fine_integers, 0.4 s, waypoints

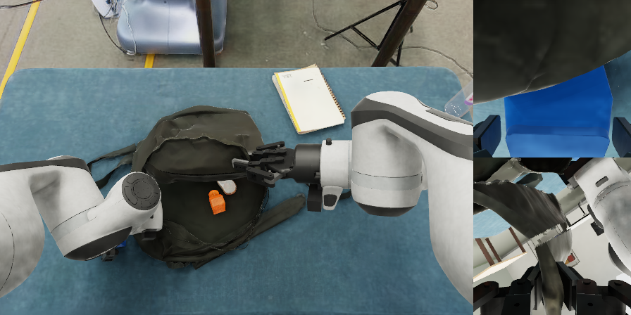R 463 -19 240, 15 95 -28, -81 28 52, 11. L 360 313 33, -6 50 -87, -99 -12 0, 85. Camera 210 -9 852, 39 0 -92, 0 -100 0
46272,-1948,23976,-8611,19158,13174,1144,35978,31341,3258,-20506,18190,5449,8500

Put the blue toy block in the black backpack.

46264,-1951,23968,-8615,19163,13172,2,35835,31195,3314,-20471,18204,5434,8100
